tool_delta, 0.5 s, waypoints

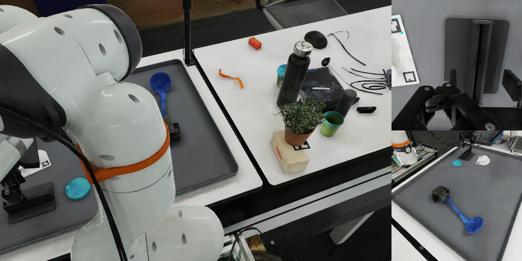R -497 793 434, 0 100 1, 39 1 -92, 61. Camera 869, 0 77 64, 100 0 0

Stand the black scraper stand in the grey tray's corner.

R497501553499500504501
